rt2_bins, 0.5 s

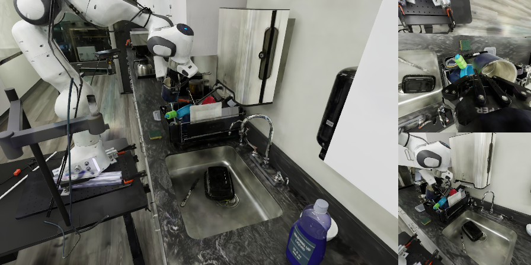R 424 48 317, -3 46 -89, 20 87 45, 6. Camera 92 -971 706, 37 78 -50, 91 -42 1

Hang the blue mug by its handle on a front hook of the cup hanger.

0 131 153 125 132 130 124 255
